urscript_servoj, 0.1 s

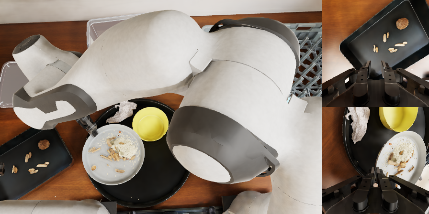R joints 45 31 14 -107 3 114 58, 263 225 107, -34 -23 -91, -65 -64 40, 4. L joints -3 -58 82 -168 75 120 -32, 155 497 115, 0 0 -100, -5 -100 0, 23. Camera 24 28 889, 37 -2 -93, -5 -100 0
servoj([0.7838, 0.5407, 0.2381, -1.8599, 0.0442, 1.9980, 1.0042]) # right
rq_move(244) # right
servoj([-0.0576, -1.0110, 1.4299, -2.9356, 1.3067, 2.0857, -0.5598]) # left
rq_move(185) # left

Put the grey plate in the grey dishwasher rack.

servoj([0.6566, 0.4445, 0.2767, -1.9692, 0.1767, 2.1045, 0.8009]) # right
rq_move(255) # right
rq_move(186) # left
